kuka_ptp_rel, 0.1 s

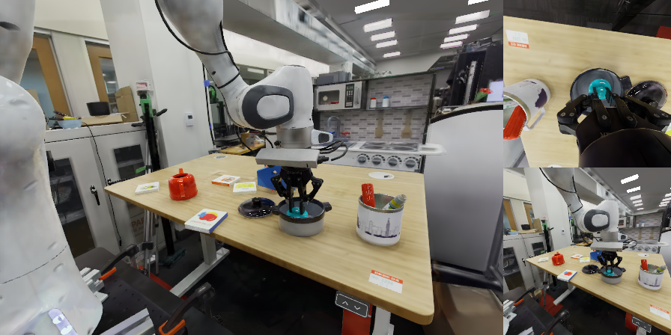R joints 4 18 -28 -134 16 150 -43, 466 -224 54, 0 0 -100, -8 100 0, 26. Camera -24 -431 331, 79 55 -28, 55 -83 -8

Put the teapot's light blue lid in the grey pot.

PTP_REL {A1 -0.14, A2 0.14, A3 0.18, A4 -0.02, A5 0.15, A6 0.18, A7 -0.11}
GRIP(0.0)
